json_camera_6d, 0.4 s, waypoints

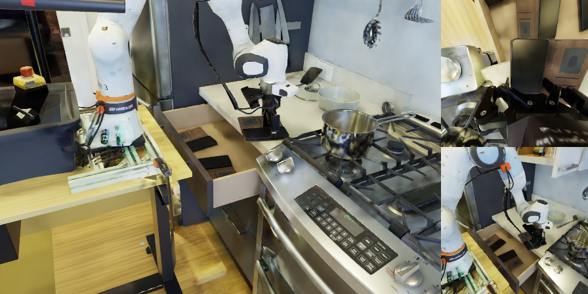R 183 -52 1300, 0 86 50, -14 -50 86, 88. Camera 638, 0 -86 -52
{"arm": {"position": [0.183, -0.052, 1.300], "rotation": [-0.990, 0.074, -0.120, -0.141, -0.498, 0.856], "gripper": 0.088}}

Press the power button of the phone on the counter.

{"arm": {"position": [0.184, -0.050, 1.301], "rotation": [-0.990, 0.073, -0.119, -0.140, -0.497, 0.856], "gripper": 0.085}}
